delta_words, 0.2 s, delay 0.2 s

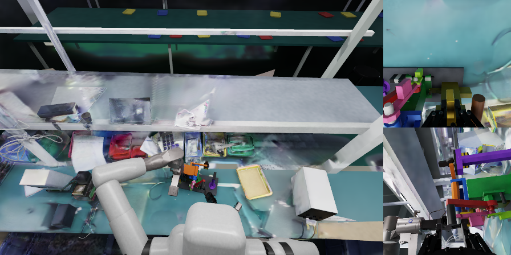R 92 1012 355, -47 -11 88, -17 98 3, 31. L -61 1036 440, 0 100 1, -99 0 17, 12. Camera 1192, 1 77 63, 100 -1 0

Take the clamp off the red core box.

R right 0 open 1 L left 5 near 25 tipnear 1 close 12
